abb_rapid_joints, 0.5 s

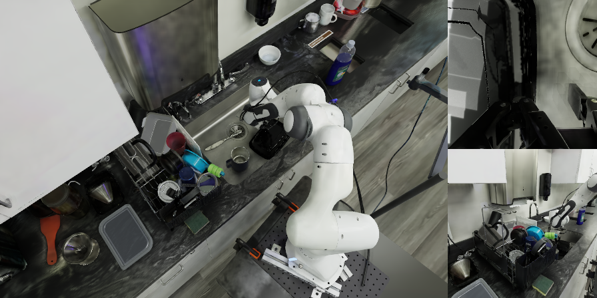R joints -49 63 15 -86 -29 142 68, 536 -382 -112, -8 0 -100, 99 6 -8, 39. Camera 98 344 1251, 31 -33 -89, -74 -67 -1
MoveAbsJ [-49.1,63.4,15.5,-86.2,-29.2,141.7,67.5], vmax, fine, tool0;
g_MoveTo 38.9;

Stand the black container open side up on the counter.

MoveAbsJ [-49.4,61.1,12.5,-90.5,-27.9,141.5,70.4], vmax, fine, tool0;
g_MoveTo 38.5;
